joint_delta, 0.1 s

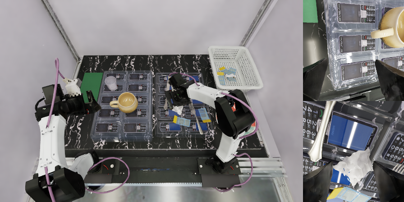R joints 29 108 70 -33 4 11, 333 -125 34, 33 10 -94, 30 -95 1, 69. L joints 21 58 52 -49 28 7, 242 316 180, 65 -27 -71, -4 -95 32, 84. Camera -122 9 856, 51 2 -86, 1 -100 -2

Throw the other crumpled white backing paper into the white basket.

R502501501497496501492
